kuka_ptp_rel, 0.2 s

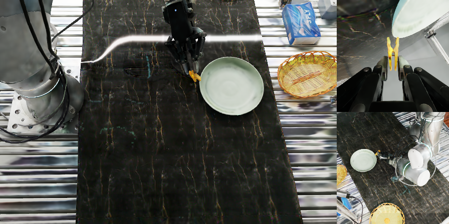R joints 37 -39 14 125 -49 10 26, 406 22 84, 13 -87 -47, 85 -14 50, 14. Camera 275 -376 842, 6 34 -94, 99 -12 2

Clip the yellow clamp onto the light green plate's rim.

PTP_REL {A1 -0.03, A2 -0.91, A3 -0.44, A4 -0.39, A5 -0.49, A6 0.49, A7 0.19}
GRIP(0.0)
